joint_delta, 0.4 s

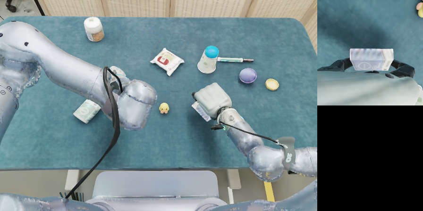R joints 27 -92 16 -107 -48 62 -83, 358 -161 51, 6 -7 -100, 77 63 0, 66, tips -14 93 118, -32 149 130, -32 79 86, -47 75 74, -63 69 70. L joints -84 -97 -35 -100 -39 105 29, 386 97 113, 8 -41 -91, 87 47 -13, 34, tips 1 95 113, 19 127 138, 27 73 101, 42 71 88, 56 65 74. Camera -2 4 708, 49 -1 -87, 1 -100 2

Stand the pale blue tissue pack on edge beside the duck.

R530495585473661486548454t500500500 L500500500500500500500507t500500500i500500500
